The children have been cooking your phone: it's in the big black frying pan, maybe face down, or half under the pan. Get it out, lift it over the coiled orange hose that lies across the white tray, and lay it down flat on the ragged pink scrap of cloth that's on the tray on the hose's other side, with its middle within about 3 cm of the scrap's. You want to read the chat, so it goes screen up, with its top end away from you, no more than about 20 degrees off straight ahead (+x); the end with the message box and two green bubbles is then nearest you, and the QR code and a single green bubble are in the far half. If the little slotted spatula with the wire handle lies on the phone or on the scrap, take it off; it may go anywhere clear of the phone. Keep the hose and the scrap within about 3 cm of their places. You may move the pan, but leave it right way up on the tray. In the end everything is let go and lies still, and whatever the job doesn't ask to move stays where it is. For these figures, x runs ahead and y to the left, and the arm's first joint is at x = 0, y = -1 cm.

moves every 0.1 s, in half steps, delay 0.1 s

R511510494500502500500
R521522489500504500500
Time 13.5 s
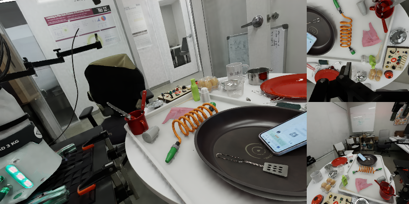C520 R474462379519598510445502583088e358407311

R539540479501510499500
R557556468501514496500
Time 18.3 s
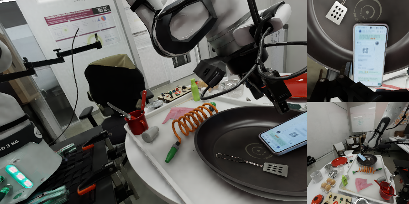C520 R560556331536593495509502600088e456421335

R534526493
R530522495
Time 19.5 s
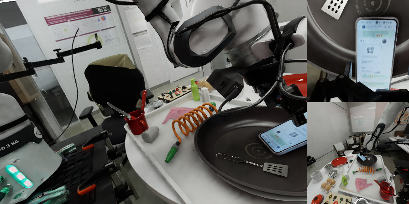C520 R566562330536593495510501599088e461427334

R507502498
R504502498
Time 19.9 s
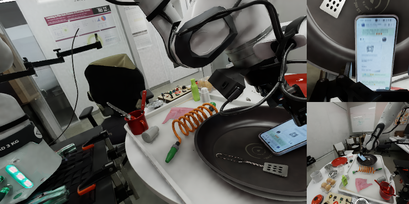C520 R567563329537593496510500599088e462428334

hold
hold
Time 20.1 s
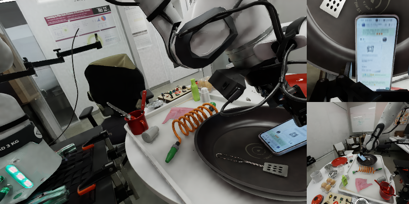C520 R567563329537593496510500599088e462428334

hold
R513518498
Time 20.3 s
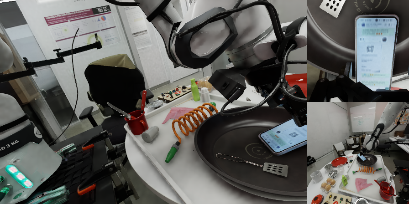C520 R567563329537593496510500600088e462429334

R521534498
R524538498
R527542498500500497500
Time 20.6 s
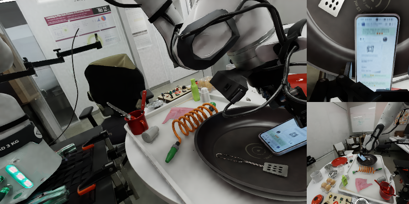C520 R568565329537593496510500600088e464430334

R527540498
R527534498
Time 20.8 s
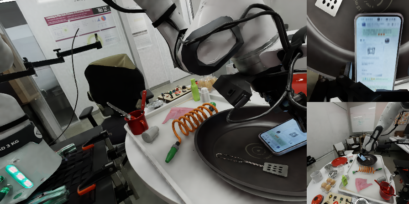C520 R570568329537593496510500600088e465433334

R524530498
R521522498
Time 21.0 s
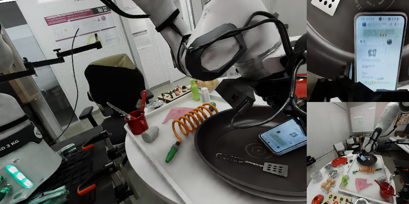C520 R571571329538593496510500600088e467436333

R517520499
R511520500
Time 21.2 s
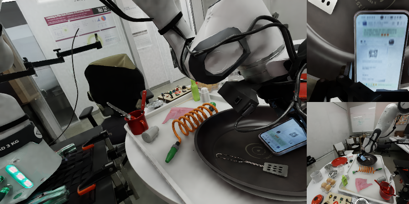C520 R573572329538593496510500599088e468437333

R508520500
R508520500
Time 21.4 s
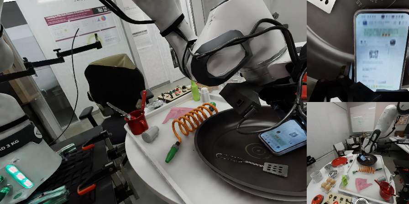C520 R573574329538593496510500599088e468439333

R506514500
R506508500
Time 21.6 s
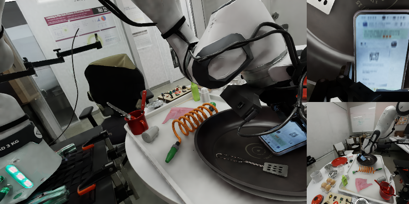C520 R573575329538593496510500599088e469440333

R504502501
hold
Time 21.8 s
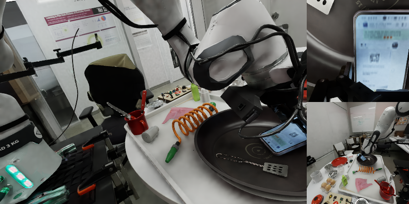C520 R574575329538592496510500599088e469440333

hold
hold
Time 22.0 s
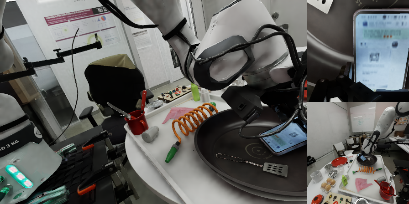C520 R574575329538592496510500600088e469440333

R500502500500498500460
R499502499500498500460
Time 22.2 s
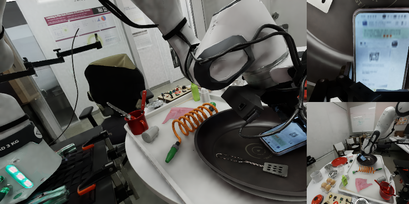C520 R574575329538592496510500600087e469440333

R499502499500500500460
R499500499500500500460
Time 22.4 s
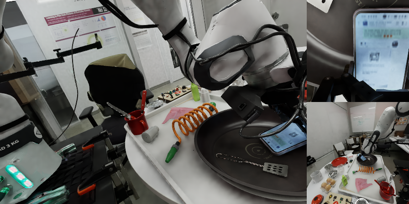C520 R574575329538592496509500600079e469440333

R499500499500500500460
R500500500500500500460
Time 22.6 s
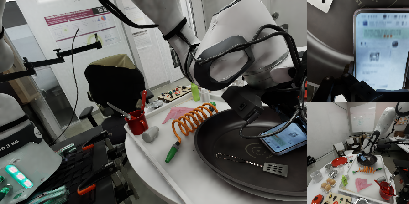C520 R574575329538592496509500600079e469440333

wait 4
R499490499
R499478499
R497458500500500508490
R493438502502500518490
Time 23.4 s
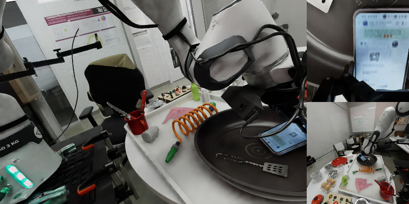C520 R574575329537593496510500600079e469440333

R490422505503500532490
R488410508504500542490
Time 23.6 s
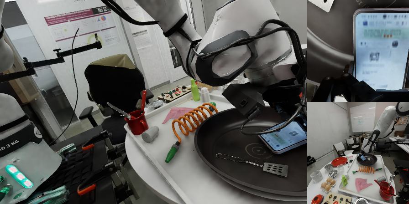C520 R574573329532595497510500600079e468438332

R485406508505500548490
R485410508505500548490
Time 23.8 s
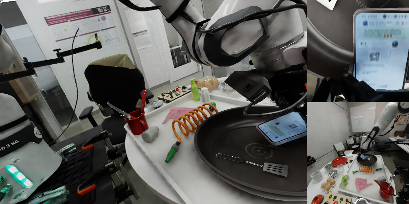C520 R573567329520598498510500600079e467436332

R486428506504500539490
R489444506504500534490
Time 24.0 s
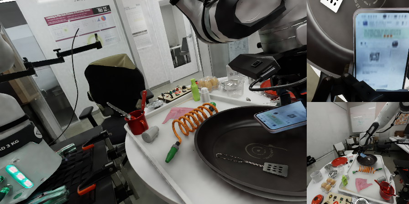C520 R572561330509600499509500600079e466434331

R490466505502500521490
R494480503502500513490
